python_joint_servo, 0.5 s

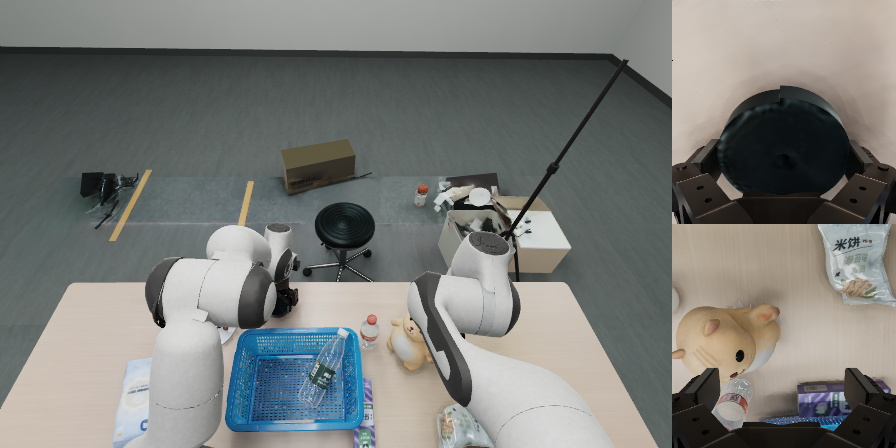R joints -6 -36 6 -152 4 116 41, 349 -248 304, -1 0 -100, -100 -3 1, 85. L joints -6 34 3 -115 2 135 -35, 537 225 13, -24 6 -97, -25 -97 0, 80. Camera -74 1 1110, 68 4 -73, 8 -100 2
right.servo_j([-0.105, -0.628, 0.099, -2.656, 0.066, 2.024, 0.707])
right.gripper.move(0.085)
left.servo_j([-0.104, 0.590, 0.045, -2.006, 0.030, 2.354, -0.619])
left.gripper.move(0.080)

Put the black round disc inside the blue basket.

right.servo_j([-0.107, -0.631, 0.101, -2.658, 0.068, 2.024, 0.706])
left.servo_j([-0.111, 0.518, 0.051, -2.023, 0.029, 2.299, -0.616])
left.gripper.move(0.055)
